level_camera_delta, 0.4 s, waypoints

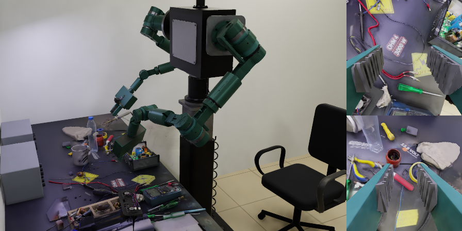R -366 710 2002, -64 74 -19, -48 -19 86, 29. L -225 721 1440, -27 83 48, 62 -23 75, 53. Base. Camera 900, 0 34 94, 100 0 0

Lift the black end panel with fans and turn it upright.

R500500500500500500499 L498542440480453468500 B500500500
